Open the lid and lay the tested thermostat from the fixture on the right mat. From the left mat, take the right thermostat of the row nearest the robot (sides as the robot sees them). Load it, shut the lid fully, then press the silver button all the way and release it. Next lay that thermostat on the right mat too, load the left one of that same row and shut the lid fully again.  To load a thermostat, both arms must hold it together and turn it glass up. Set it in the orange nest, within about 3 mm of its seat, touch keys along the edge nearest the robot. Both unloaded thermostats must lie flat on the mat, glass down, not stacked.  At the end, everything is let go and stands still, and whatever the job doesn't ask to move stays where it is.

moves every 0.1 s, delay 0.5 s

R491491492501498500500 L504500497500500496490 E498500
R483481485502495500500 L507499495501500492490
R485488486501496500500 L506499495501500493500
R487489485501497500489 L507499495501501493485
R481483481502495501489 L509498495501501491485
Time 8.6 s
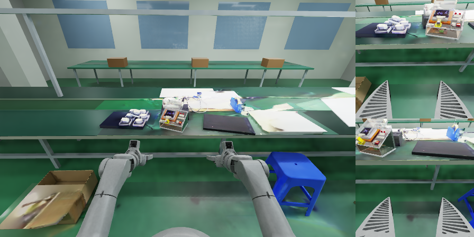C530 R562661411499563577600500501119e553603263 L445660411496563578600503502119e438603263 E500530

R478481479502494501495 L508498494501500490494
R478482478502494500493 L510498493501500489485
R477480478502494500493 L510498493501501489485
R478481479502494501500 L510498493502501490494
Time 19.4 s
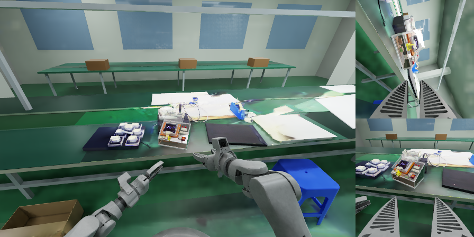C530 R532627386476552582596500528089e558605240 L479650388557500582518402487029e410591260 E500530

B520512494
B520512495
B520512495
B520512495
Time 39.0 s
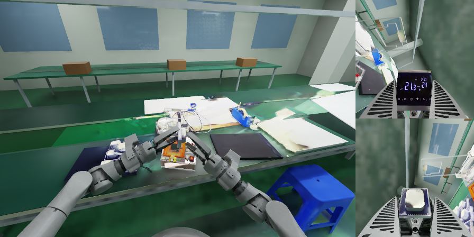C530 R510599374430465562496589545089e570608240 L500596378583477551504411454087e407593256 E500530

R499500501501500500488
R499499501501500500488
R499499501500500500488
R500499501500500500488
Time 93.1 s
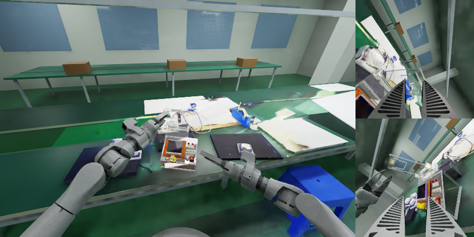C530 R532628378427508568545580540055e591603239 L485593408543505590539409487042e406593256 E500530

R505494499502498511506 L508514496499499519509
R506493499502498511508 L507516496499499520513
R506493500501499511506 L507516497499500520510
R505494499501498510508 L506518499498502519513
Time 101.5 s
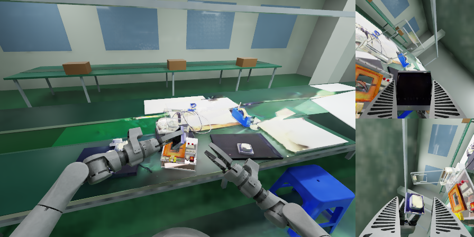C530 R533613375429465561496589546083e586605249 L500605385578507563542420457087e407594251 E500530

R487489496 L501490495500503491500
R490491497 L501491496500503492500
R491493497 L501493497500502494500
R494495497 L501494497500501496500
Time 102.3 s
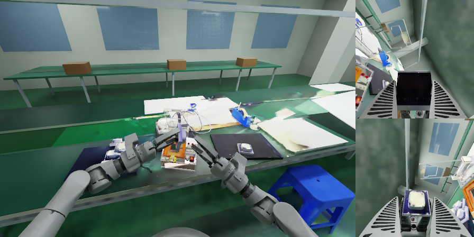C530 R517603372429465561496589546083e582606240 L500599379583484554513412455087e408595253 E500530

R495497498 L501495498500501496500
R494497497 L502495498500502496500
R496499497 L501496499
R497500497 L501496500
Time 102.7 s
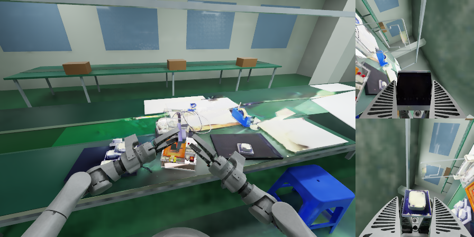C530 R515601372429465561496589546083e581607240 L500598378582481553509411455087e409595253 E500530

R498500497 L501496499
R498501497 L501497499
R499501497 L501497499
R499501497 L501497499
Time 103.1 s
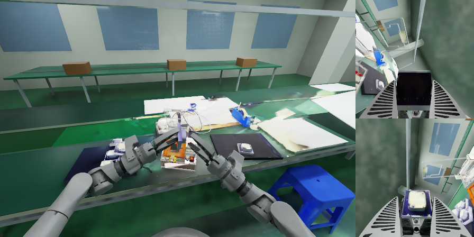C530 R514600372430465562496589546083e580607239 L500597378582478552505411455087e409595254 E500530

R499500498 L500498499
hold
hold
hold
R493496506
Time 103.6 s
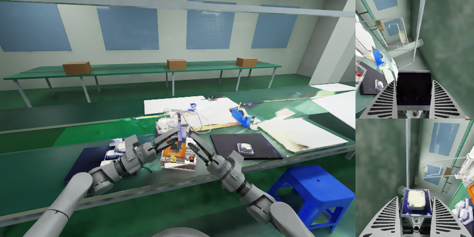C530 R513600372430465562496589546083e580607239 L500597378582478552505411455087e409595254 E500530

R487493512500501500500
R487490516
R487490515
R490492512
R494496509
R497499506500501498494
R499500504500501498494
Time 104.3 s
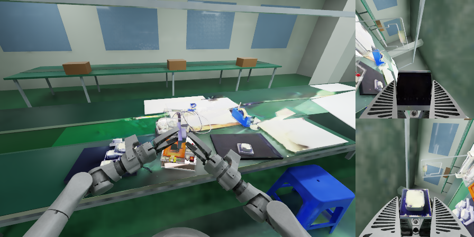C530 R510599374430465562495589545083e578607240 L500597377583477552504411454087e409595254 E500530

R500499501501500499488
R500501501500500499488
R500501501500500499488
R500501501500500499488
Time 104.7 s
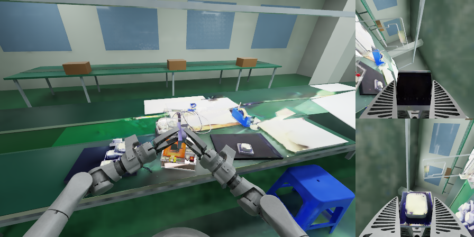C530 R507596377430464562495589545082e576608243 L500596377583477552504411454087e409595254 E500530

R500500501500500500488
R500500501500500500488
R501500501500500500488
R501500501500500500494
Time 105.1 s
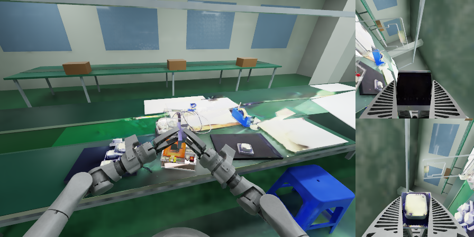C530 R506596378430465563496589545064e576608243 L500596377583477552504411454087e409595254 E500530

R500500501500500500494
R500500501500500500494 L500500500500500500519
R501500500500500500504 L500500500500500500519
L500500500500500500512
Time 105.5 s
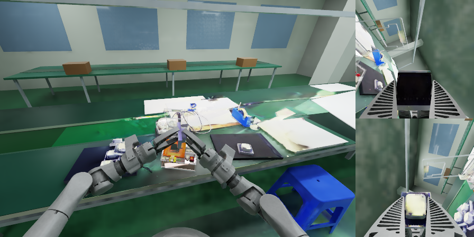C530 R506596378430465563496589545053e576608243 L500596377583477552504411454087e409595254 E500530

L500501500
L500501500
hold
hold
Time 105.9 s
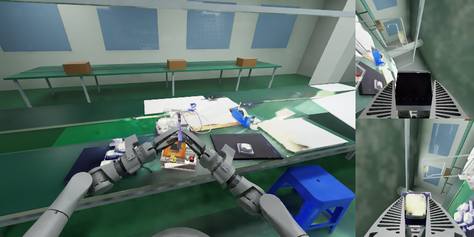C530 R506597378430465563496589545053e576608243 L500596377583477552504411454097e409595254 E500530

R512506496500501498500 L488504493
R524512493499502495500 L476508485500499501500
R518512492499501496500 L479509488
R515513503497502493500 L479511491499497505500
R520515514496504488500 L471513494499494509500
R519512514497504489500 L474514494499495508500
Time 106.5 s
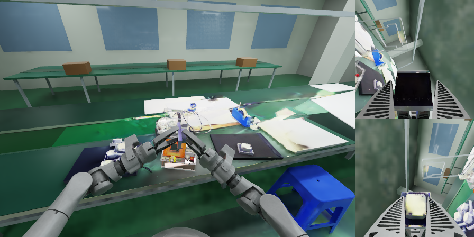C530 R507597378430465563497589545053e576608243 L499596377583477551504411454103e409595254 E500530

R518513514496504489500 L475516496499494509500
R522516518495505486500 L472517500499492512500
R518511514497504489500 L479515499499494510500
R517510514497504489500e505498504 L479515498499494510495
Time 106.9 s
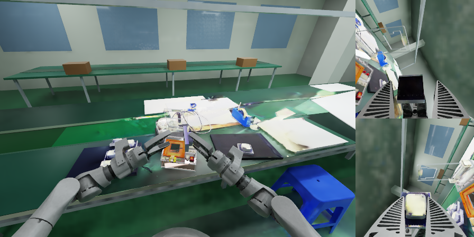C530 R515602379429474566507590543053e581607241 L490599373582481555510411455103e405593247 E500530

R522513519496505487500 L473516500499492512495
R517507515498504490500 L479514499500493510500
R517509516498504489500 L479515499500494510500
R522513520496505486500 L473516500499492512500e492489482
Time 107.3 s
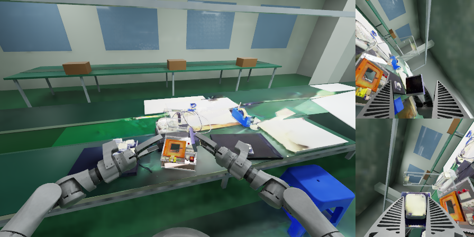C530 R524608386431491572526589537053e587605242 L479605373578493562526413457104e401590239 E500530

R519507517497504488500 L478513500499493510500e493490485
R518507517498503488500 L479513498499494510500
R522512520497505486500 L473515500499492512500
R518509517497504489500 L478512500499494510500
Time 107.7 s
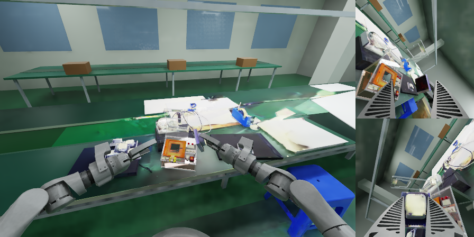C530 R532614392435505576542585530053e589604244 L470610373572504569542418461099e399587232 E500530

R516508516497503489500 L478512499499494510494
R520513519496504486500 L472515500500492512494
R517511516497504489500 L479512499500493510500
R517510517497504489500 L478512500499493509500
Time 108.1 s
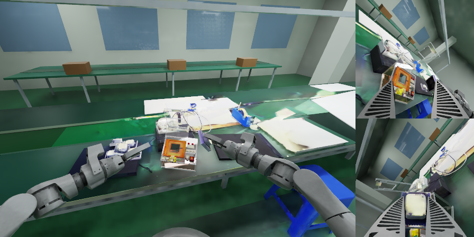C530 R541619400443521580559577522053e593602249 L460616374563516576558426468099e397584226 E500530

R521515519496505486500 L472513501500492512500
R517509517498504488500 L477511500500494510500
R517509517497504489500 L478511500499494509495
R522514520496505486500 L472513501499492512495
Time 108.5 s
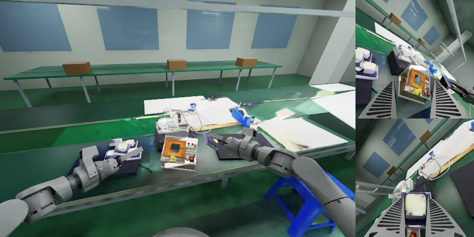C530 R549624407453534581573567514053e595601255 L450622374552526582572435475093e397582221 E500530

R518509518497504489500 L477509500500493510500
R518508518497504489500e491496522 L478510500500493509500
R522513520496505486500 L474514500500492511500
R514509517497503490500 L479511500500494509500
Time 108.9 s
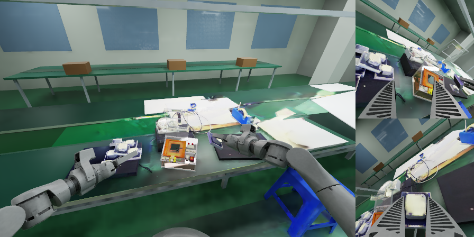C530 R557629414465545582584554506053e594599262 L441627374540533586583446483092e397581218 E500530

R516507518498504489500 L479510500500494509495
R523513521496505486500 L474513501499492512495
R516509517497504489500 L479510500499493509500
R518506519498504489500 L479508501500494509500
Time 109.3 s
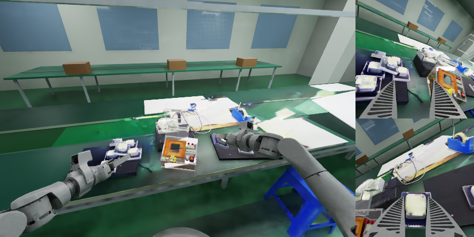C530 R567635421480555581593537497053e592597270 L430632375524539589591460493088e398581216 E500530

R521512521496505487500 L473511502500492512500
R518508518497504489500 L477510502500493510500
R509514513499502494500 L480508503501494508500
R506528508499502496500 L477511504500494509500
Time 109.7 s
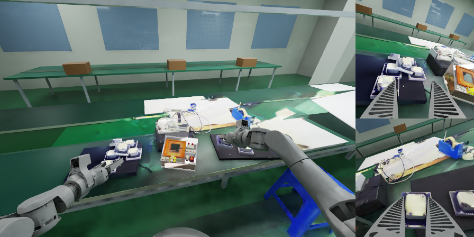C530 R575640428495561579597520490053e589594280 L420638375509543590597474502083e399582215 E500530

R503532505499502497500 L477511503500494509500
R501520504 L484506503500495506500
R499512503 L492508508500497503495
R499508502 L496511512501499501495
